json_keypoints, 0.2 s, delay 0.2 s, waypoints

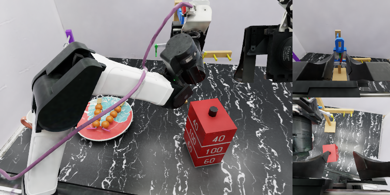R 272 -174 306, 82 18 -54, 21 -98 -1, 90. L 446 -6 308, 95 13 28, 13 -99 1, 40. Camera -106 12 552, 72 13 -68, 16 -99 -2
{"right": {"points": [172.8, -195.7, 370.9, 260.4, -120.8, 306.8, 282.9, -228.1, 305.8]}, "left": {"points": [331.5, -22.0, 273.8, 449.6, -35.8, 307.8, 441.6, 23.3, 307.4]}}

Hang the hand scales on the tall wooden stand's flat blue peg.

{"right": {"points": [172.8, -195.8, 371.0, 260.5, -120.8, 306.9, 283.0, -228.1, 306.0]}, "left": {"points": [335.3, -17.8, 274.7, 452.5, -21.9, 308.8, 445.4, 23.0, 308.4]}}
